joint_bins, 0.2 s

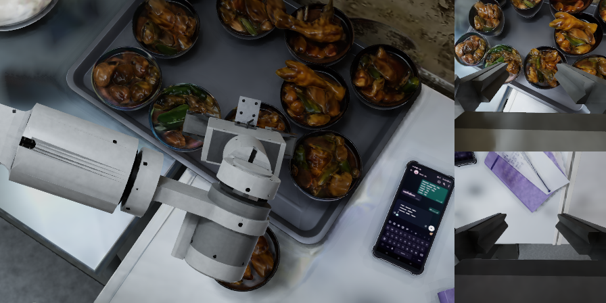R joints 131 -51 -82 -100 52 139 28, 406 -474 178, 3 1 -100, 0 -100 -1, 74. L joints 2 111 17 -33 -77 81 -99, 560 29 114, 41 28 -87, 38 -92 -12, 73. Camera 236 -162 1043, 29 19 -94, 55 -84 0

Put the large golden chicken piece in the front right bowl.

128 128 128 128 128 128 128 255 129 129 129 129 128 127 128 255
